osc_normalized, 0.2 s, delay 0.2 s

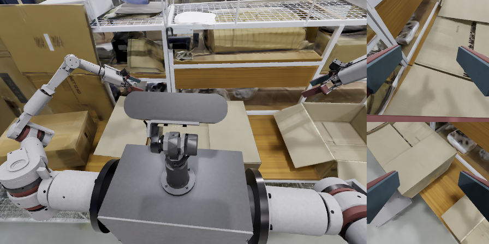R 464 -403 583, 37 53 -76, 81 -58 0, 78. L 658 278 441, 35 -71 -61, -92 -38 -9, 73. Base. Head 0 47. Camera -130 -41 981, 71 10 -70, 10 -99 -3

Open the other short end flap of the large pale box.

[0.000, 0.000, 0.000, 0.000, 0.000, 0.000, -1.00, -0.003, -0.437, -0.097, -0.024, 0.002, 0.030, -0.84, 0.000, 0.000, 0.000, 0.000, 0.000]
